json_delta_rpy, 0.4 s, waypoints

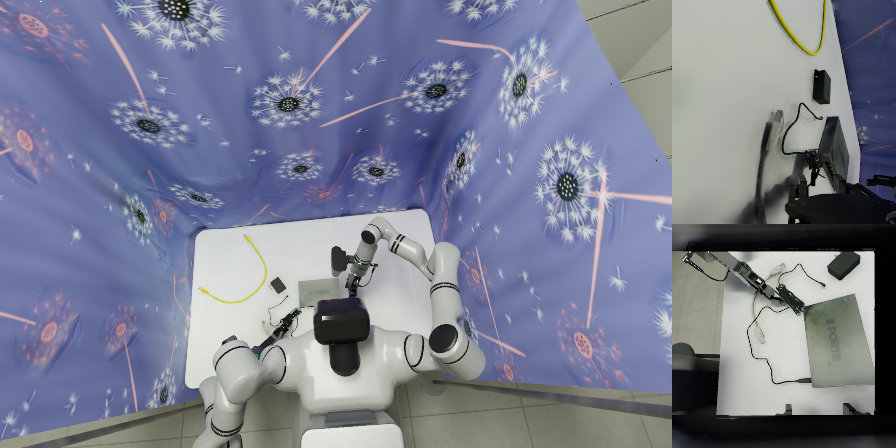R 226 -38 91, -36 24 -90, 92 -5 -38, 66. L 133 196 40, 59 -57 -57, 40 -40 82, 38. Camera -23 15 1324, 39 -2 -92, -8 -100 -1

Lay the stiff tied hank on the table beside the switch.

{"right": {"position": {"x": 0.0, "y": -0.1, "z": 0.0}, "rotation": {"roll": 0.0, "pitch": -0.1, "yaw": -0.1}}, "left": {"position": {"x": -31.7, "y": 32.2, "z": 23.6}, "rotation": {"roll": 2.6, "pitch": 2.9, "yaw": 0.5}, "grip": 0.76}}
